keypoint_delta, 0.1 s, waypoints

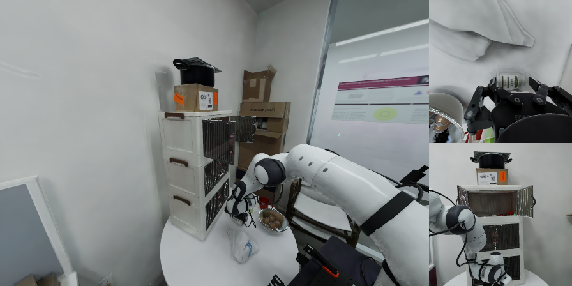R 161 813 747, 4 100 6, -82 0 57, 87. Camera 831, 0 26 96, 100 2 0

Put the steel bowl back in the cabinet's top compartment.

R500498500504501498497500503
